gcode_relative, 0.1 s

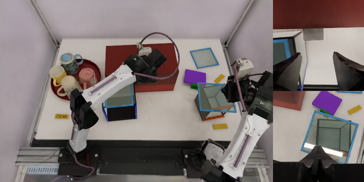R 214 -335 305, 79 22 -58, 27 -96 0, 0. L 321 -12 214, 58 0 -81, 5 -100 4, 60. Camera -174 9 981, 49 2 -87, 1 -100 -1

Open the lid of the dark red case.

T2 G91 G1 X0.0 Y0.0 Z0.0 A0.0 B0.1 C-0.2 S59.8
